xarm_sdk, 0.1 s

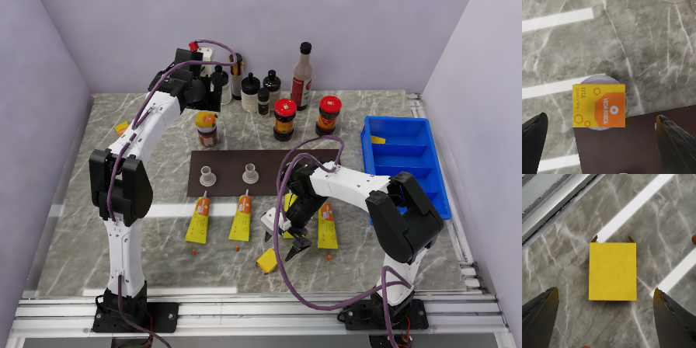R 150 -43 74, -59 60 -53, 71 71 1, 67. L 542 157 186, 71 -13 -69, -18 -98 0, 80. Camera -181 1 957, 53 -1 -85, -1 -100 0
right.set_servo_cartesian([149.5, -43.0, 73.6, 179.4, -57.8, 135.4])
right.set_gripper_position(684)
left.set_servo_cartesian([542.0, 156.6, 186.2, -179.6, -46.5, -10.6])
left.set_gripper_position(823)

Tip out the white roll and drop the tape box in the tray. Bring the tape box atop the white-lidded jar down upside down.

right.set_servo_cartesian([142.0, -44.1, 80.1, 179.9, -59.1, 135.4])
right.set_gripper_position(695)
left.set_servo_cartesian([538.5, 158.3, 180.3, -180.1, -44.6, -11.3])
left.set_gripper_position(825)
